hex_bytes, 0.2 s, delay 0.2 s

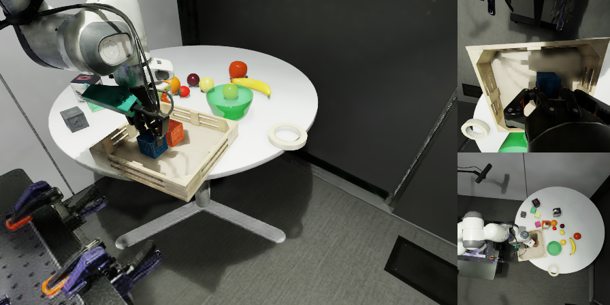R -212 424 549, 0 100 0, -87 0 50, 48. Camera 483, -1 65 76, 100 1 0

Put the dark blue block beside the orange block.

800804802800800800E6D
